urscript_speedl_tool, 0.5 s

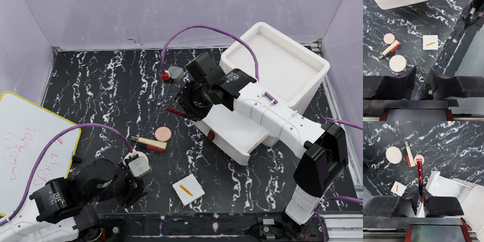R 2 753 477, -52 80 29, 49 -1 87, 13. L -136 811 276, 70 59 40, 50 0 -87, 39. Camera 950, -3 86 51, 100 3 0

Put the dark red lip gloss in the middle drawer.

speedl(in_tool([-0.055, 0.097, -0.032, -0.08, 0.01, 0.10]), a=5) # right
rq_move(255) # right
speedl(in_tool([0.000, 0.000, 0.000, 0.00, 0.00, 0.00]), a=5) # left
rq_move(144) # left
